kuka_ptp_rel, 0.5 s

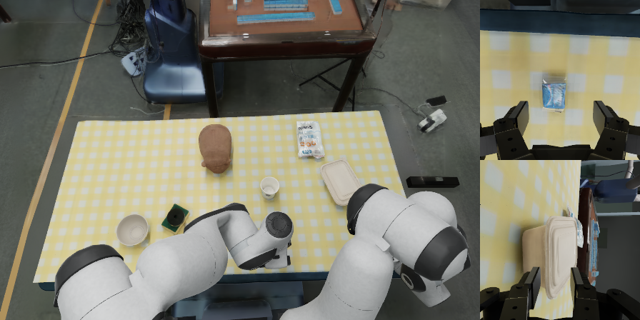R joints -15 34 -50 -146 102 84 62, 353 -518 86, 90 33 -29, 29 5 96, 29. L joints -28 9 -28 -142 10 149 70, 265 -147 94, 1 1 -100, -1 100 1, 61. Camera 79 -49 1147, 45 -2 -89, -7 -100 -1

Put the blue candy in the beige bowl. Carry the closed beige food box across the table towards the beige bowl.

R: PTP_REL {A1 0.37, A2 0.09, A3 -0.37, A4 0.04, A5 0.07, A6 -0.15, A7 -0.15}
R: GRIP(29.4)
L: PTP_REL {A1 0.22, A2 -0.26, A3 -0.11, A4 -0.10, A5 -0.91, A6 -0.04, A7 0.79}
L: GRIP(61.0)
